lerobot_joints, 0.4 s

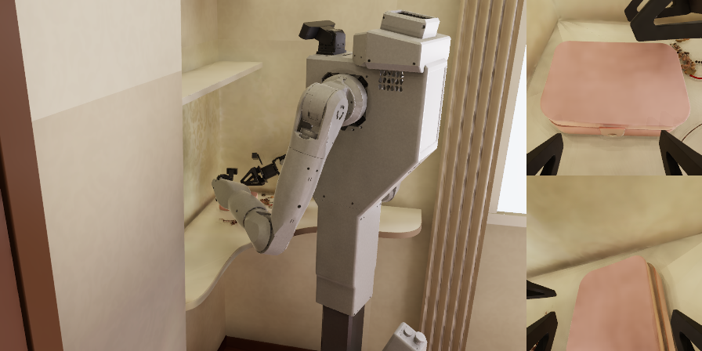R joints 4 -13 2 98 -28 -40 24, 588 -160 101, 69 60 -41, 39 -78 -48, 89. L joints 10 18 -31 -93 -1 31 38, 558 -43 79, 38 -73 -57, -89 -46 0, 75. Camera -704 1462 891, 56 -76 -34, -81 -59 0
{"right_j1.pos": 4.3, "right_j2.pos": -13.5, "right_j3.pos": 1.7, "right_j4.pos": 98.0, "right_j5.pos": -28.4, "right_j6.pos": -39.8, "right_j7.pos": 24.3, "right_grip.pos": 99, "left_j1.pos": 10.0, "left_j2.pos": 18.2, "left_j3.pos": -31.3, "left_j4.pos": -93.0, "left_j5.pos": -0.9, "left_j6.pos": 30.7, "left_j7.pos": 38.5, "left_grip.pos": 83}

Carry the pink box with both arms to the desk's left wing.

{"right_j1.pos": 4.5, "right_j2.pos": -13.2, "right_j3.pos": 1.8, "right_j4.pos": 97.8, "right_j5.pos": -28.1, "right_j6.pos": -39.6, "right_j7.pos": 23.8, "right_grip.pos": 99, "left_j1.pos": 10.1, "left_j2.pos": 18.0, "left_j3.pos": -31.7, "left_j4.pos": -92.5, "left_j5.pos": -1.3, "left_j6.pos": 31.1, "left_j7.pos": 38.3, "left_grip.pos": 85}
